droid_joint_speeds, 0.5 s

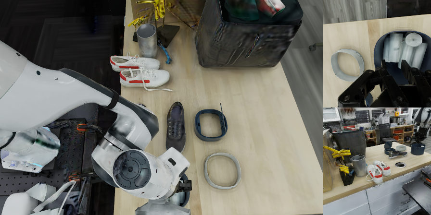R joints -6 9 -14 -139 21 162 -124, 521 -193 132, 28 -3 -96, -96 9 -28, 35. Camera 481 -261 845, 2 46 -89, 100 -6 -1

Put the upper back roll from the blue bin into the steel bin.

[-0.10, 0.20, 0.14, 0.02, 0.24, 0.16, -0.19, 0.61]
